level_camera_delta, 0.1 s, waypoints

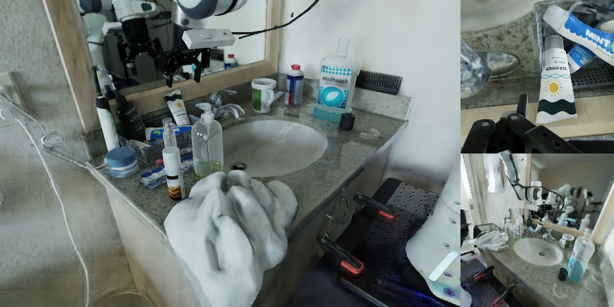R -140 224 788, -21 96 18, -76 -5 -65, 88. Camera 392, -1 50 86, 100 2 0

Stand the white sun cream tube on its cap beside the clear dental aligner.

R496495509502498500500
